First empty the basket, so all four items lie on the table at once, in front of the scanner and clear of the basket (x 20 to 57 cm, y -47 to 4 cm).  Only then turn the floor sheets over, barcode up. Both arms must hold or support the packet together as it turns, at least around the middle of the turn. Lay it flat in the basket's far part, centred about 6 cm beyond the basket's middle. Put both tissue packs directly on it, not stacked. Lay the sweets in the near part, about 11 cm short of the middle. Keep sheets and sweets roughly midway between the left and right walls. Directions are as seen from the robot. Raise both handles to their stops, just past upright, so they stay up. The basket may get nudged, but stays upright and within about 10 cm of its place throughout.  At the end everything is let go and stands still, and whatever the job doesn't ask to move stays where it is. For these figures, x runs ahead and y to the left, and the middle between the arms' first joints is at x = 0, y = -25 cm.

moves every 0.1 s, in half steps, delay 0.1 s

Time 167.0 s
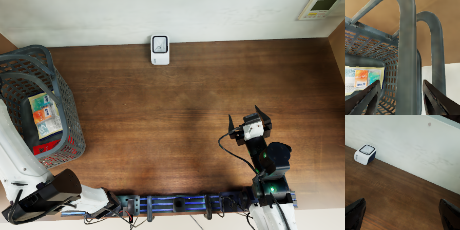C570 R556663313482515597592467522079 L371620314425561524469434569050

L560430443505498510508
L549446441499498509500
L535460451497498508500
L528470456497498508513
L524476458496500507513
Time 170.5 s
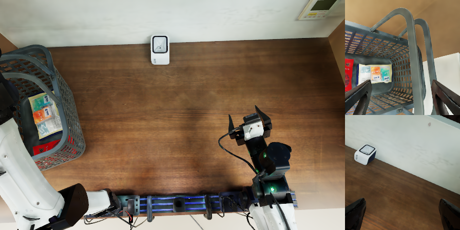C570 R556663313482515597592467522079 L386608302422556526478436574070

hold
hold
hold
hold
hold
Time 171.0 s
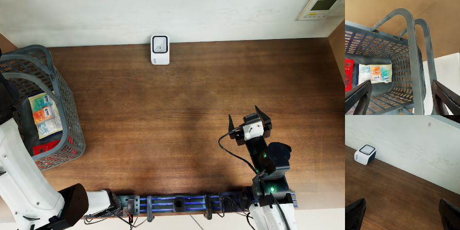C570 R556663313482515597592467522079 L386608302422556526478436574070

hold
hold
hold
hold
hold
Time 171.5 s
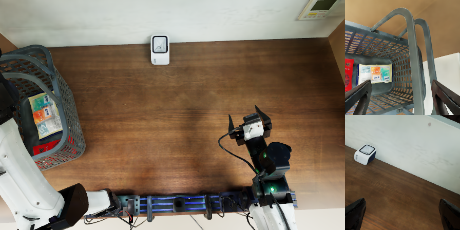C570 R556663313482515597592467522079 L386608302422556526478436574070

done
